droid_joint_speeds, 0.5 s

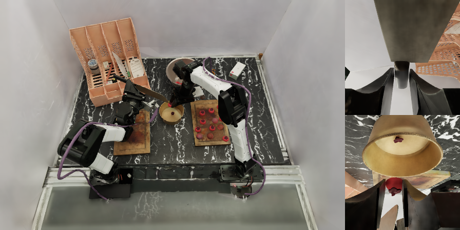R joints 33 127 111 -71 -14 109, 342 1 102, -8 22 -97, -97 -24 3, 26. L joints -26 86 21 66 -16 109, 382 209 224, 99 -16 4, 9 31 -95, 22. Camera -203 23 971, 48 -1 -88, -4 -100 -1

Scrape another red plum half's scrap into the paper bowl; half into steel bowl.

[0.00, 0.00, 0.02, -0.01, 0.00, -0.01, 0.74, 0.00, 0.00, 0.00, 0.00, 0.00, 0.00, 1.00]
